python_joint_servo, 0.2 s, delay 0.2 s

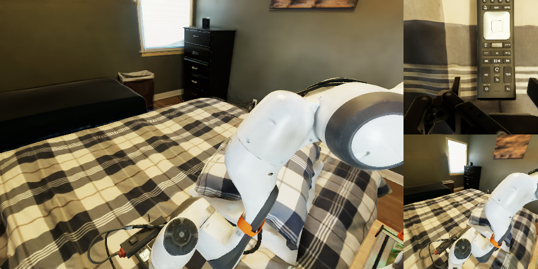R joints 33 54 8 -103 -69 164 -85, 481 445 69, 34 6 -94, 12 -99 -2, 81. Camera 174 550 768, 65 -55 -52, -62 -78 5
arm.servo_j([0.576, 0.940, 0.136, -1.792, -1.201, 2.861, -1.476])
arm.gripper.move(0.081)

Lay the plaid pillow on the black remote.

arm.servo_j([0.409, 0.561, 0.196, -2.142, -0.998, 2.818, -1.479])
